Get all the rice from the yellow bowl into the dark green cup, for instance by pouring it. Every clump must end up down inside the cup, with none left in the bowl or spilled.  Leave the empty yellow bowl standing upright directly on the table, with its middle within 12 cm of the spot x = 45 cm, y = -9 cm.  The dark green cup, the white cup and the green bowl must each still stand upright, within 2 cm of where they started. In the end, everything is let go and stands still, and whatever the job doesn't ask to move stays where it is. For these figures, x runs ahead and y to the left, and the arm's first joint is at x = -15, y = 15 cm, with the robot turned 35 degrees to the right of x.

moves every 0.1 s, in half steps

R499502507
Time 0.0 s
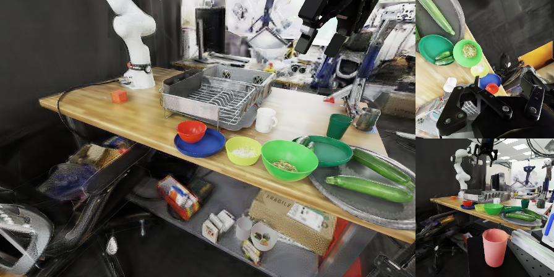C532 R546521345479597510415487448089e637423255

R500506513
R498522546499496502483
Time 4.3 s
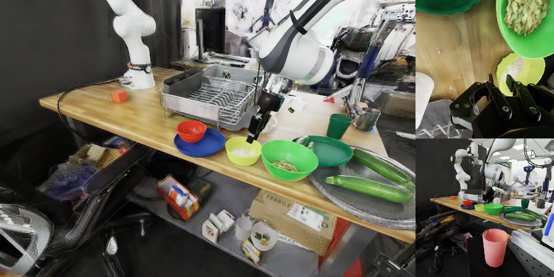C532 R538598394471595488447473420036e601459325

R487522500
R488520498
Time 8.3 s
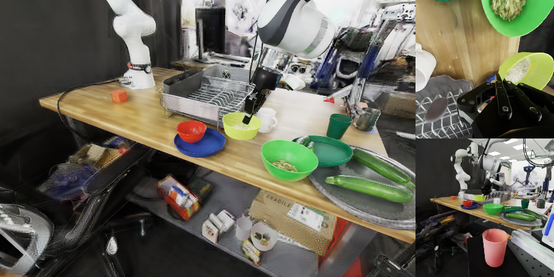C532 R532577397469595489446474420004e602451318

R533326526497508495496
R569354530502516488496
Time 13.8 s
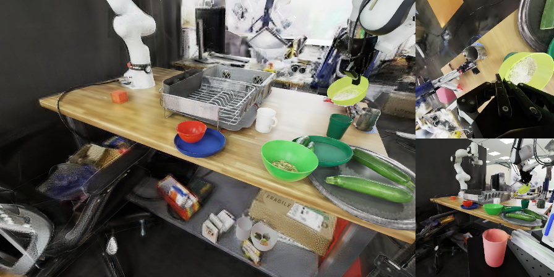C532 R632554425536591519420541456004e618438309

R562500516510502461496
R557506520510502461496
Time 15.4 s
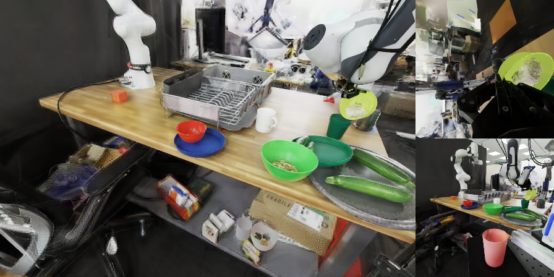C532 R641560425582549529462585463004e594453314

R487472521513502466496
R486472522514502468496
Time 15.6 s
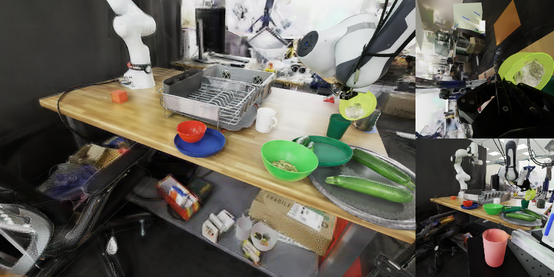C532 R640560425585544530467587464004e591455314

R485472521513502469496
R483474520513500469496
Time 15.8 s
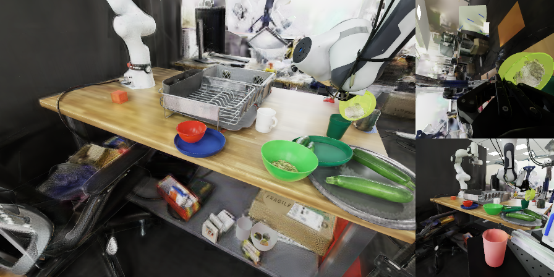C532 R639559424587539530472589465004e589457314

R483474520513500469496
R482474519514500468496
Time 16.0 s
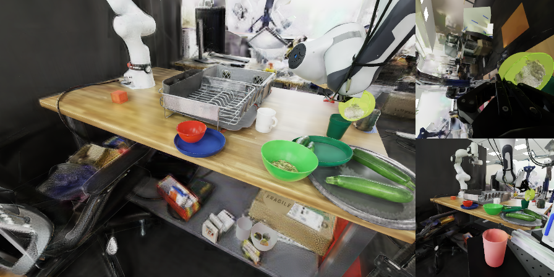C532 R638559424589535530476591466004e587459314

R480474520514500468496
R478474520514500468496
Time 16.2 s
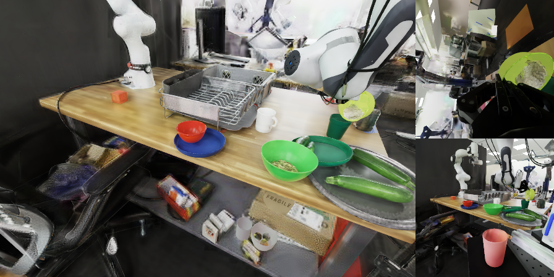C532 R637559424590530531481592467004e584462314

R478474520513500469496
R476474519513500469496
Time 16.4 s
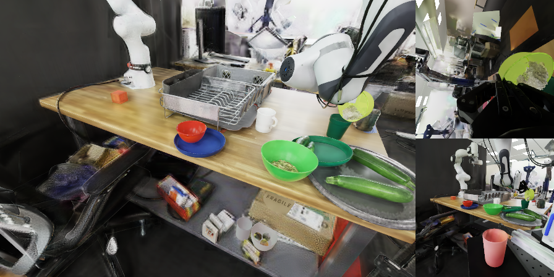C532 R635559424592525531486594468004e582464314

R476474519513500469496
R474474518514500468496
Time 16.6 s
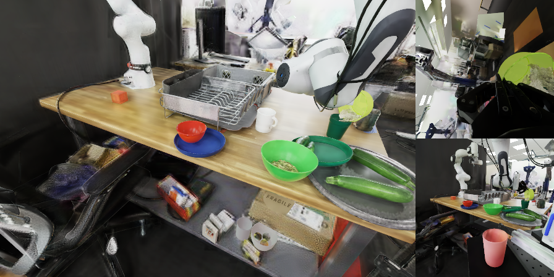C532 R634559424593520531491594468004e580467314

R473476516514500468496
R470478517514498468496
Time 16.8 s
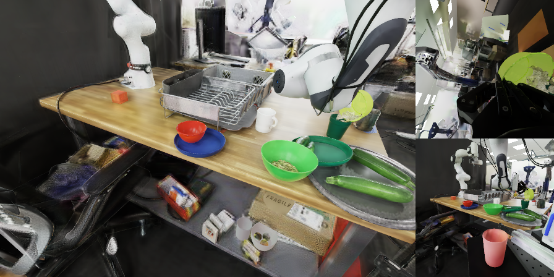C532 R634559423594515531495595469004e579469314

R469478515516498469496
R466478516516498469496
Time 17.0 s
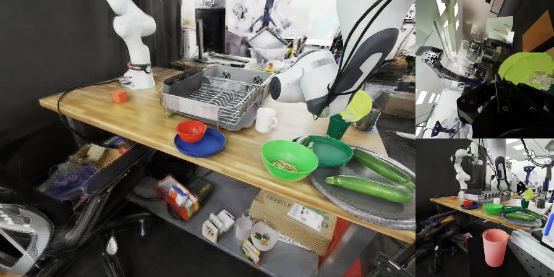C532 R632559423595508532501596471004e576473313

R466478516514498468496
R470480517512498473496
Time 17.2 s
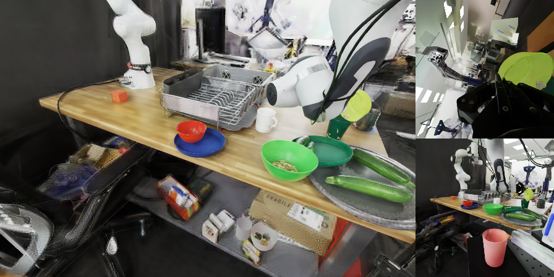C532 R631559423595503532507596472004e574476313

R470482514514498475496
R470482514514498475496
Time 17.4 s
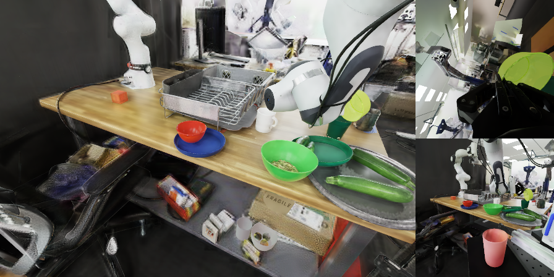C532 R630559423595499532511596472004e573479313

R471482512514500475496
R471482512514498478496
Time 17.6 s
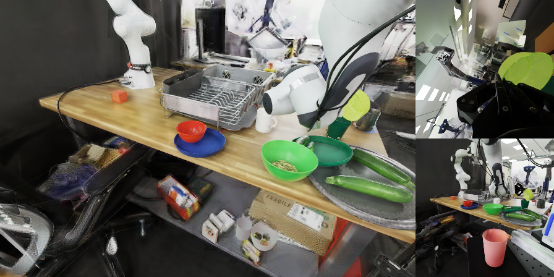C532 R629559423595494532515595473004e572482313

R471484512513498479496
R475484511510498485496
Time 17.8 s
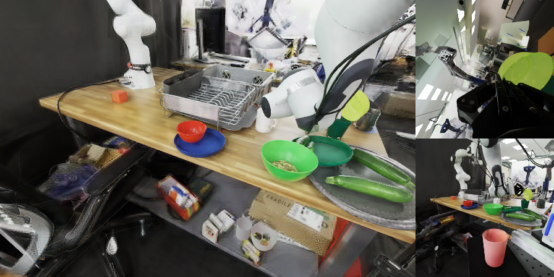C532 R628559423594491532517595474004e572484313

R478482510510498488496
R481482510511498491496
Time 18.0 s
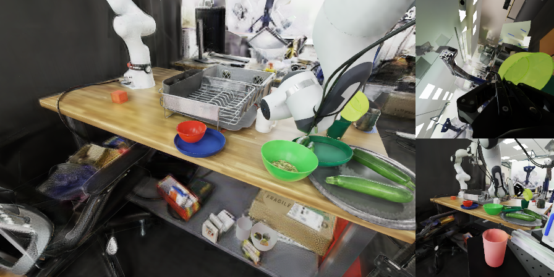C532 R628559423594490532519595474004e571485313

R481480510509500492496
R481480510509500492496
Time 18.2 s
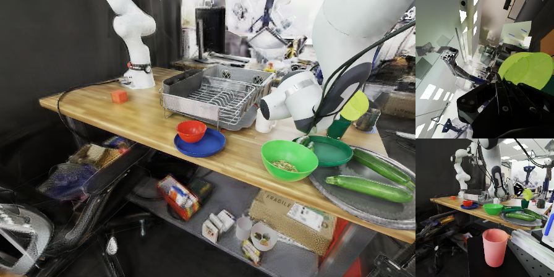C532 R627558424594489532519595475004e571485313

R484484510508498494496
R489490507505498494496
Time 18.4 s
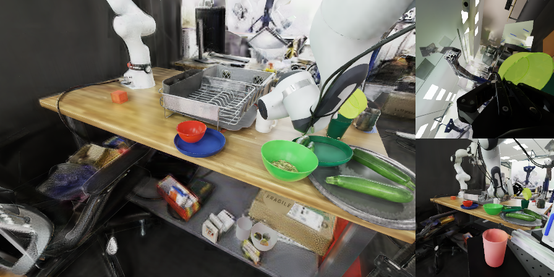C532 R626557424594487532521595477004e571487313

R497496503
hold
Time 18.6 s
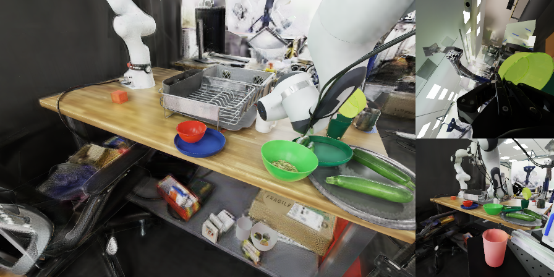C532 R625556425593486533522595478004e570487313

hold
hold
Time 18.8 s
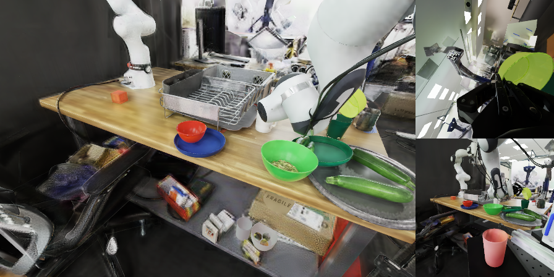C532 R625557425593484533523595479004e570488313

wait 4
R498494496499502504496
R498488496498502506496
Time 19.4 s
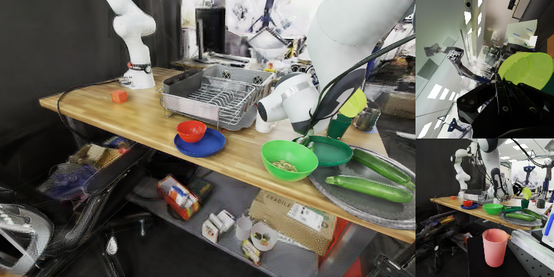C532 R625556425593484533523595479004e570488313

R484462491496502517496
R469438487494502529496
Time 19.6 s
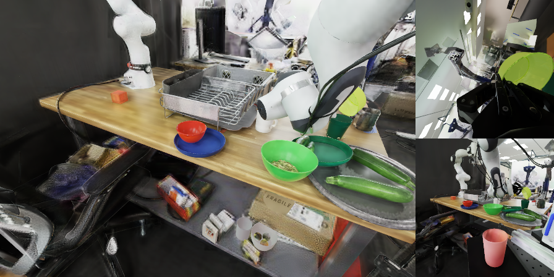C532 R624554425594486532522596480004e570486312

R441428476487502549496
R420428464480500567496
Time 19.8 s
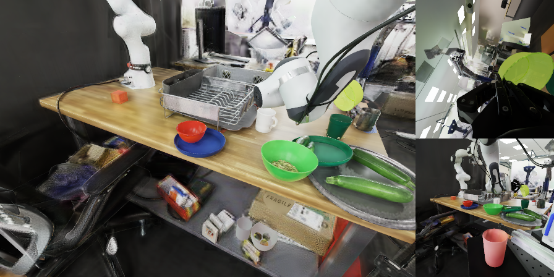C532 R619548425595495532513597480004e571479310

R405450454475500581496
R398470447475498589496
